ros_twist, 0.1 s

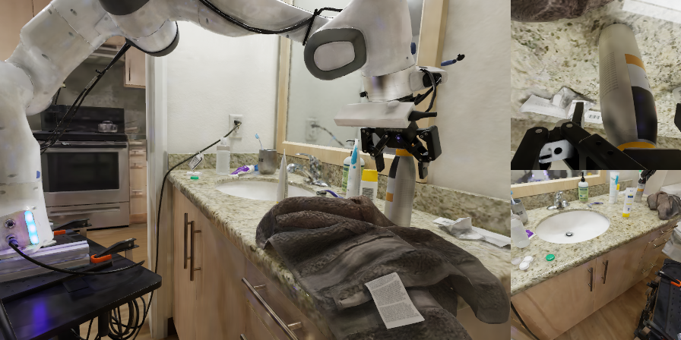R 470 -679 134, 39 -11 -91, 27 96 0, 86. Camera -217 -814 224, 80 59 -15, 60 -80 4

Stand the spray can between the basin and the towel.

twist: {linear: {x: 0.000, y: -0.005, z: 0.005}, angular: {x: 0.00, y: 0.00, z: 0.00}}
gripper: {position: 0.086}
